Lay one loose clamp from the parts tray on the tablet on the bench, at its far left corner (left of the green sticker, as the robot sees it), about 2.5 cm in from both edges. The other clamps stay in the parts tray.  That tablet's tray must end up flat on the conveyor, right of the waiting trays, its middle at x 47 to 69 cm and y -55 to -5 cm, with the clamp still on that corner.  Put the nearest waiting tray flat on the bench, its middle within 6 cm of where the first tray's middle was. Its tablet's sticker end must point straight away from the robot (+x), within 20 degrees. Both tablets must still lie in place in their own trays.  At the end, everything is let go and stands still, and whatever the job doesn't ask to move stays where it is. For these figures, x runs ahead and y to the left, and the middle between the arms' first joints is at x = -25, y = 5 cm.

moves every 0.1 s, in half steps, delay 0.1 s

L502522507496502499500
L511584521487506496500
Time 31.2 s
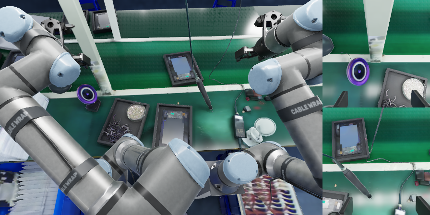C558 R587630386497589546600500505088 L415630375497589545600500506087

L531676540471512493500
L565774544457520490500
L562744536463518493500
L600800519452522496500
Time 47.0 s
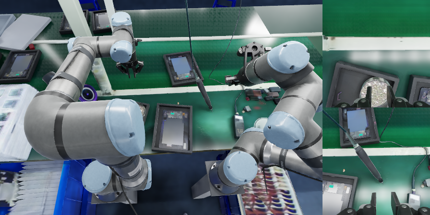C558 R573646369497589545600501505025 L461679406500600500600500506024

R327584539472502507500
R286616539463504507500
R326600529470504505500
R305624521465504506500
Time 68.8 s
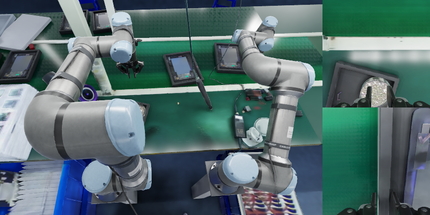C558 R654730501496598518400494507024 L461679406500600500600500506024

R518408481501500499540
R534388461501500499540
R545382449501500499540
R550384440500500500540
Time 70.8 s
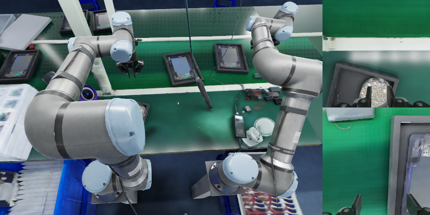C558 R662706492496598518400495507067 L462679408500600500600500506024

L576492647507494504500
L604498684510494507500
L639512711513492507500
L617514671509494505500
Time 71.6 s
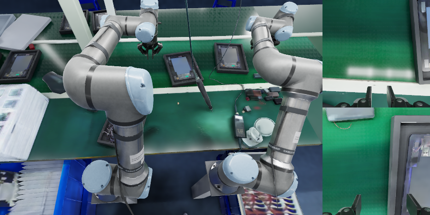C558 R662706492496598518400495507067 L489681449495600508599504511024

L709578651514492502500
L673568617511494502500
L702588614513494501500
L722604602514494499500
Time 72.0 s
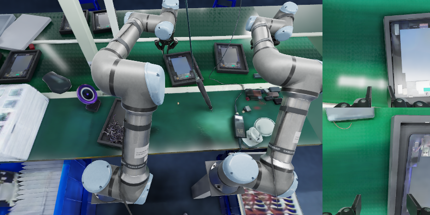C558 R662706492496598518400495507067 L511689465494599513599504514024

L680586577511494500500
L698600566513494498500
L703608552513494498500
L709618539514494497500
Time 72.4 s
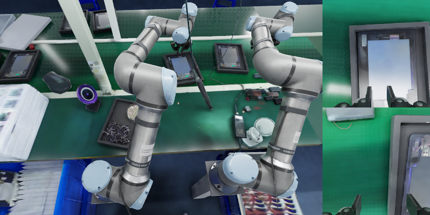C558 R662706492496598518400495507067 L531699474494598517599503516024

L702618527511494497500
L674604512511494497500
L630580504508496497500
L586554498
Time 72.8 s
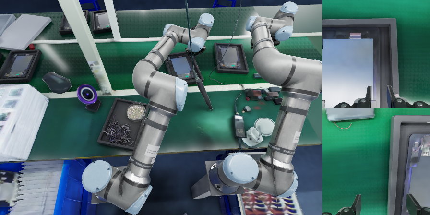C558 R662706492496598518400495507067 L557713478495597522598501519024

L551532498
L525518499
L511510500
L506506500
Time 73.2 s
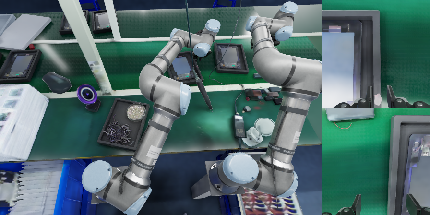C558 R662706492496598518400495507067 L563717478495597524598500520024

L503504500
hold
hold
hold
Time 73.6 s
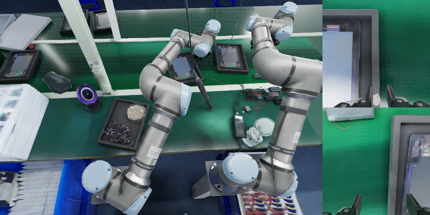C558 R662706492496598518400495507067 L564717478495597524598500520024

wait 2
L496526510
L488576524
L486602533
L484592529
L488566522
L492538512
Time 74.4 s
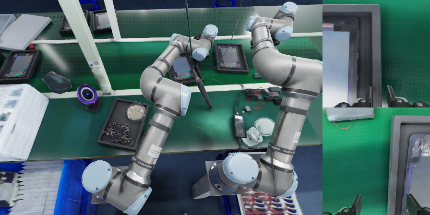C558 R662706492496598518400495507067 L562727481495597524598500520024

L496518507
L497508503
L499504501
hold
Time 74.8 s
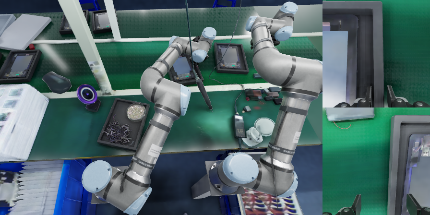C558 R662706492496598518400495507067 L562730482495597524598500520024

hold
hold
L500500500499498501476
L500500500499498501476
L500500500499498501476
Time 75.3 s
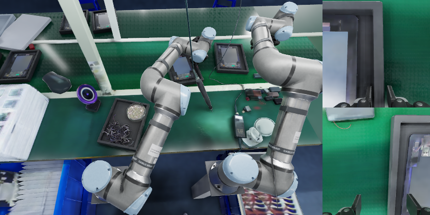C558 R662706492496598518400495507067 L562730482495597524598500520024

hold
L499490499500500500483
L500480497500500500485
L494464495500500503485
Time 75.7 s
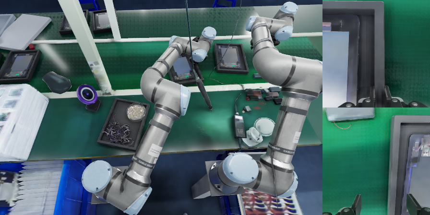C558 R662706492496598518400495507067 L561730482494597523598501521015

L490448493499500504485
L470430494499494507490
L455418496499488510490
L422400493499478507490
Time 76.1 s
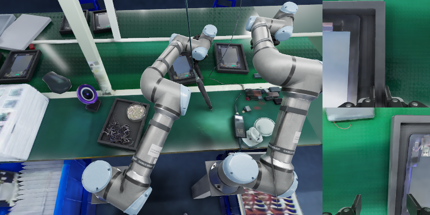C558 R662706492496598518400495507067 L560725481492597522598503522015

L394386494500468506490
L372376488500460503490
L395402487501466501490
L388400483501464501490
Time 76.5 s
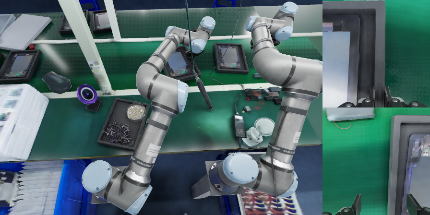C558 R662706492496598518400495507067 L547712480487597520594506535015

L383398476501460499490
L371388468501454499490
L397410473501464499490
L391406464500460500490
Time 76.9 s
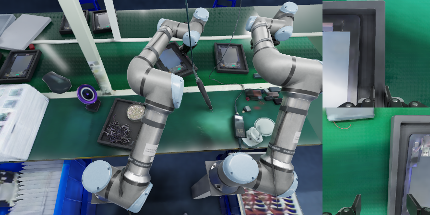C558 R662706492496598518400495507067 L535703478484597518588506548015

L387402457500458500490
L378392446500452500490
L369382435501448501490
L398406449503458500490
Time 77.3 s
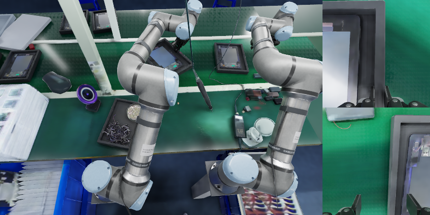C558 R662706492496598518400495507067 L520690472480597514576506564015

L397404440503456500490
L397402434501454499490
L391392420500450500490
L385382409500446500490
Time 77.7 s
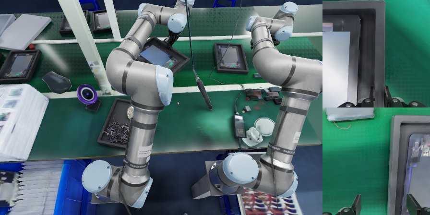C558 R662706492496598518400495507067 L508678465478597511563506578015

L411406425500456500490
L412404418500456500490
L412402413500454500490
L409394399500448500490
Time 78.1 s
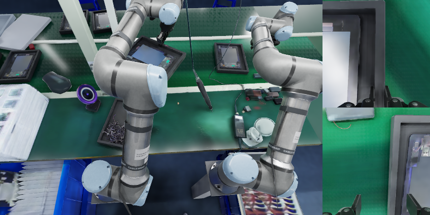C558 R662706492496598518400495507067 L496666455476597506546506589015

L404384389503444500490
L427410411503456500490
L435416415503458500490
L442422419500460500490
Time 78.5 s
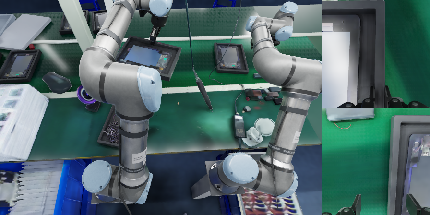C558 R662706492496598518400495507067 L486654443475597501526506596015

L451434430500466500490
L460444441500472500490
L473460459500482500490
L483474474501488499490
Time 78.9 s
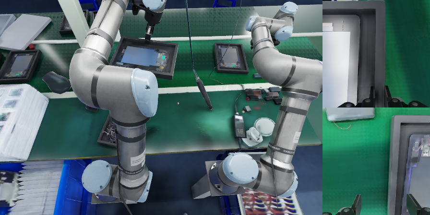C558 R662706492496598518400495507067 L481647436475597498514506599015

L491486483501494499490
L495492490
L497496494
L498496496
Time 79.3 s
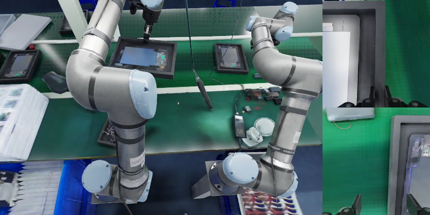C558 R662706492496598518400495507067 L479645434475597497510506599015

hold
hold
hold
hold
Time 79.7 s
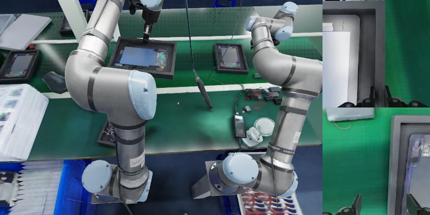C558 R662706492496598518400495507067 L479645433476597497510505599015

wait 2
L501506499
L503516494500492500490
L507534484501484499490
L509554473503472497490
L514576458503460494490
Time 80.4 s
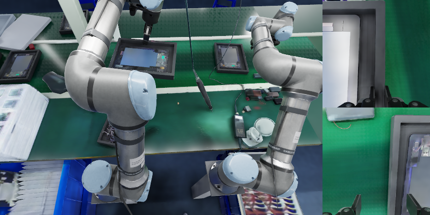C558 R662706492496598518400495507067 L480647433476597497507505600015

L518598443503450494490
L520618426504440493490
L522636409504430493490
L524650392503422494490
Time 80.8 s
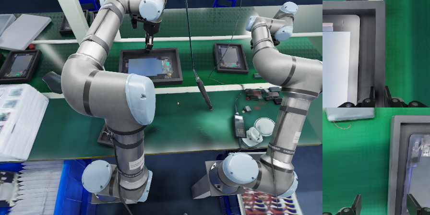C558 R662706492496598518400495507067 L481659426480598493485504599015

L525662373503416494490
L525670356500412494490
L523676341498408496490
L521676328497406497490
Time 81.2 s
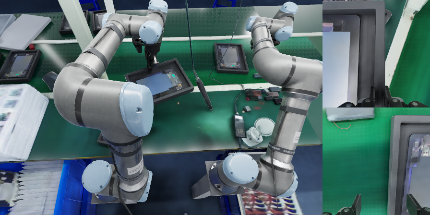C558 R662706492496598518400495507067 L484679410486598488452504588015

L519674318496406499490
L516666313494408500490
L513658310493412502490
L512644314493418502490
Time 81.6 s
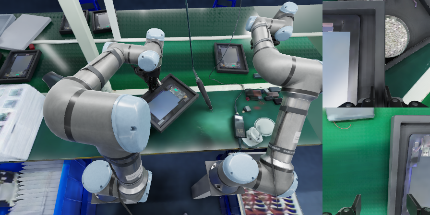C558 R662706492496598518400495507067 L486697392491598483425505566015

L511630321492424503490
L508614336492432503490
L506596355493442504490
L504576381494454503490
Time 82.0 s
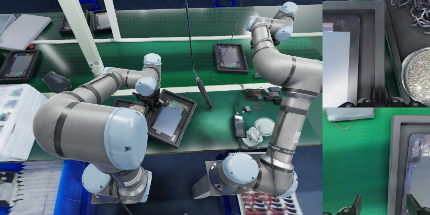C558 R662706492496598518400495507067 L487713371497597478408506539015

L502554412496466502490
L504534443497478500490
L503520467499488501490
L502510483500492500490
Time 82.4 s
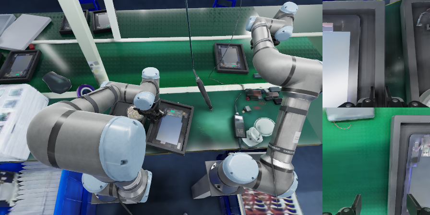C558 R662706492496598518400495507067 L488721358500597475403505523015

L501506493
L501502496
hold
hold
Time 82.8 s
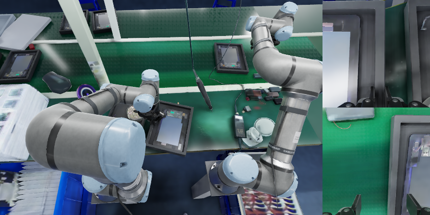C558 R662706492496598518400495507067 L488721357500597476402505522015

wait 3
L501506496499496501490
L503512494499492501490
L505516491499490501490
L505518488500488500490
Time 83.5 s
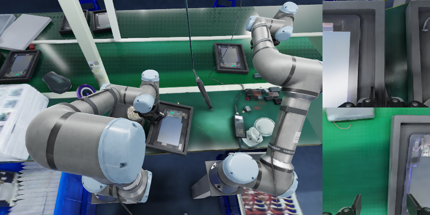C558 R662706492496598518400495507067 L488722357500597476402505520015

L505518488500488500490
L505518488500488500490
L504516490500488500490
L505516491500490500490
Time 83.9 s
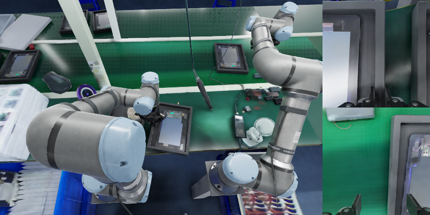C558 R662706492496598518400495507067 L489724356501597476401505514015

L504514493500490500490
L504514493500492500490
L503512494499492499490
L503512494499492499490
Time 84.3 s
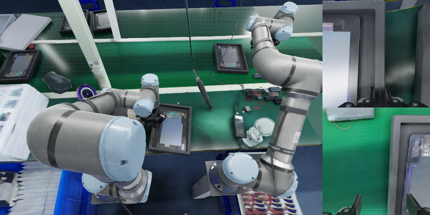C558 R662706492496598518400495507067 L489726355502597476401505510015

L501510496499494499490
L501508496500494500490
L501508496
L501508496500494500490
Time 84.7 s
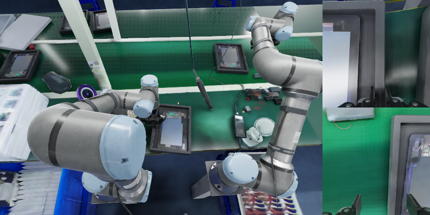C558 R662706492496598518400495507067 L489727354504597476400506508015

L501508496500494500490
L501508496499494501490
L501508496499492501490
L501508496499492501490
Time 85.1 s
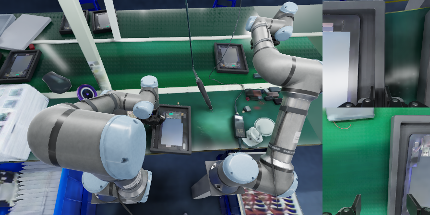C558 R662706492496598518400495507067 L490727354504597476400505506015

L503508497500492500490
L503508497500494500490
L503508497
L501506499
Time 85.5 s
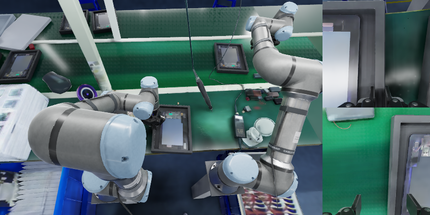C558 R662706492496598518400495507067 L490728353505597476400505502015

L500506497
L500504497
hold
L499502499500498500514
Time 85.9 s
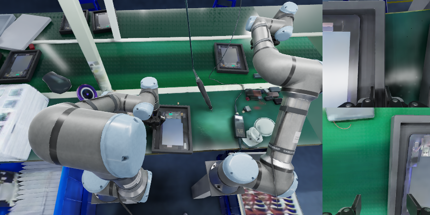C558 R662706492496598518400495507067 L490729353505597476400505502015

L499502499500498500509
L500500500500498500509
L500498500500500500509
L500488500500500500509
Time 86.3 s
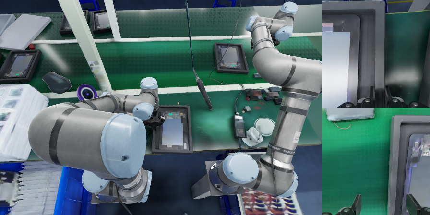C558 R662706492496598518400495507067 L490729353505597476400505501027

L500478500
L500456500
L500438503
L495412509500500500540
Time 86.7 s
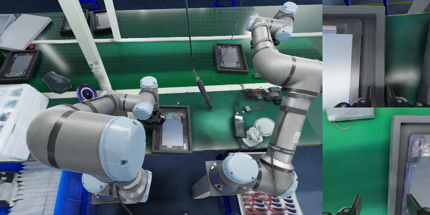C558 R662706492496598518400495507067 L490727353505597476400505501024

L489390517500500500540
L485384522500500500540
L482382522500500500540
L485402519500500500535
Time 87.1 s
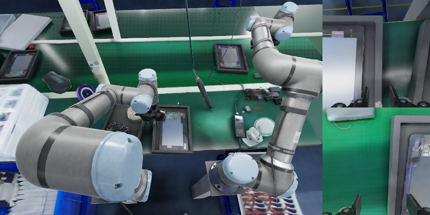C558 R662706492496598518400495507067 L489713355505597476400505501046

L488422516500502500520
L492448509500502500507
L495468506
L497482503
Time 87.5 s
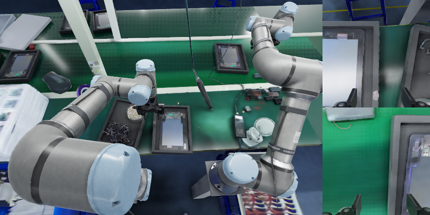C558 R662706492496598518400495507067 L488705356505597476400505501066

L499490501
L499496501
hold
hold
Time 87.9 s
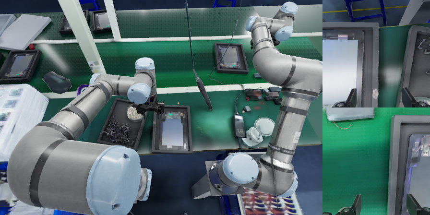C558 R662706492496598518400495507067 L487704357505597476400505501066

hold
hold
hold
hold
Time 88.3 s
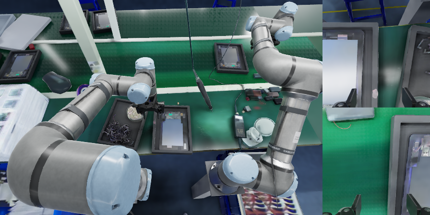C558 R662706492496598518400495507067 L487703357505597476400505501066

hold
hold
hold
hold
